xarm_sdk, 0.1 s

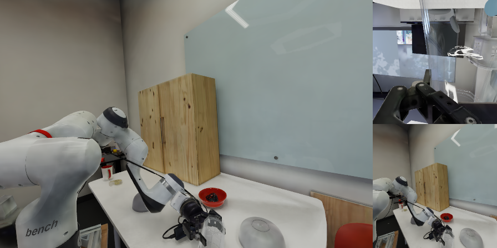R 437 -89 108, 5 -100 -6, 100 5 1, 78. Camera 156 -485 511, 45 89 -5, 89 -45 -6
arm.set_servo_cartesian([436.9, -89.5, 107.6, 173.4, 86.7, 86.3])
arm.set_gripper_position(761)

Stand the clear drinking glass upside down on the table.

arm.set_servo_cartesian([437.5, -68.7, 86.6, 182.3, 84.0, 94.5])
arm.set_gripper_position(370)
